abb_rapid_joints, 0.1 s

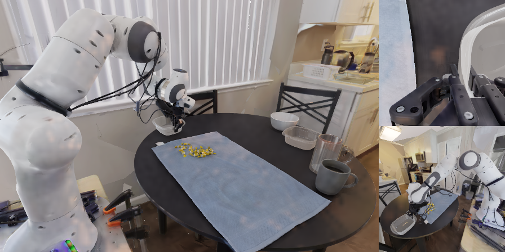R joints 22 44 14 -96 3 146 35, 578 424 41, 2 23 -97, 8 97 23, 17. Camera 58 -499 528, 51 76 -40, 83 -55 0
MoveAbsJ [22.2,43.6,13.7,-95.5,3.1,146.3,34.5], vmax, fine, tool0;
g_MoveTo 16.9;

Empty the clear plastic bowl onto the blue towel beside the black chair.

MoveAbsJ [22.4,43.4,13.3,-95.6,3.0,145.8,34.6], vmax, fine, tool0;
g_MoveTo 0.4;
